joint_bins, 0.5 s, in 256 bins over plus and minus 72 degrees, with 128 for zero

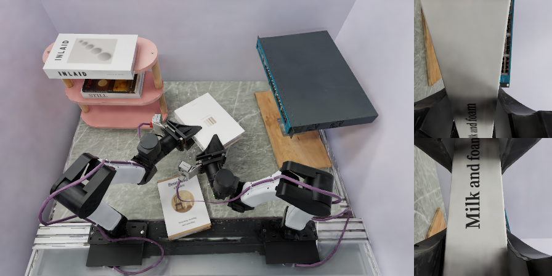R joints 69 95 29 69 50 -92, 268 -34 210, 95 32 4, -3 -3 100, 40. L joints -33 89 27 62 13 -90, 311 23 211, 71 -71 0, 0 0 100, 41. Camera -179 8 966, 52 -2 -85, -2 -100 2

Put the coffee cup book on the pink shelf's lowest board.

128 128 128 127 128 128 215 128 128 128 128 128 128 93
